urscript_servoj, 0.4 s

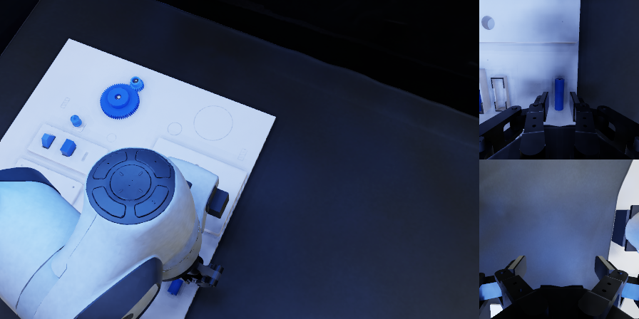R joints 0 -41 0 -154 0 111 44, 322 -254 298, -3 0 -100, -100 0 3, 85. L joints -10 -3 -14 -167 -3 164 -62, 311 116 57, 0 0 -100, -7 -100 0, 28. Camera 196 -13 787, 37 13 -92, 33 -94 0
servoj([-0.0012, -0.7083, -0.0063, -2.6846, -0.0036, 1.9438, 0.7758]) # right
rq_move(0) # right
servoj([-0.1695, -0.0548, -0.2467, -2.9187, -0.0438, 2.8704, -1.0877]) # left
rq_move(172) # left

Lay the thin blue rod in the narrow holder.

servoj([-0.1646, -0.0326, -0.2479, -2.9198, -0.0260, 2.8899, -1.0940]) # left
rq_move(171) # left
